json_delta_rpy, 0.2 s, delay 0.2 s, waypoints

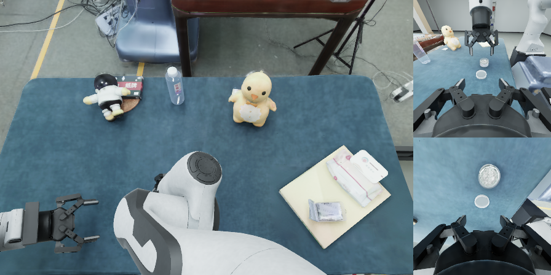R 347 102 118, -8 41 -91, -98 -18 1, 85. L 315 267 129, 15 -87 -47, -98 -18 0, 85. Camera 245 -33 851, 39 -1 -92, -2 -100 0

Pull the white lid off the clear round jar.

{"right": {"position": {"x": 0.9, "y": 1.9, "z": 1.9}, "rotation": {"roll": 0.2, "pitch": -0.1, "yaw": -0.1}}, "left": {"position": {"x": -0.3, "y": -0.7, "z": 0.6}, "rotation": {"roll": 0.0, "pitch": 0.3, "yaw": 0.5}}}
